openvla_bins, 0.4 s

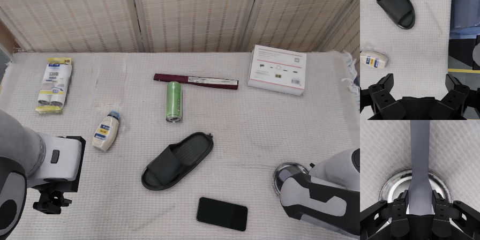R 382 218 800, 2 40 92, -74 62 -26, 37. L -242 133 558, 4 41 91, -1 91 -41, 85. Camera 861, -1 -40 -92

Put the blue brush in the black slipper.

127 119 107 128 128 128 1 128 128 128 128 128 128 255
